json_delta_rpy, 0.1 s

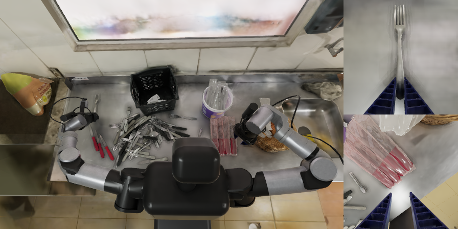R 240 -300 182, 0 1 -100, -71 -70 0, 35. L 464 576 22, 61 0 -79, 0 -100 0, 15. Camera -46 38 1219, 39 2 -92, 0 -100 -2

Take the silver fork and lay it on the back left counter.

{"left": {"position": {"x": -0.2, "y": -1.7, "z": -1.6}, "rotation": {"roll": -0.3, "pitch": -0.2, "yaw": -0.2}, "grip": 0.29}}
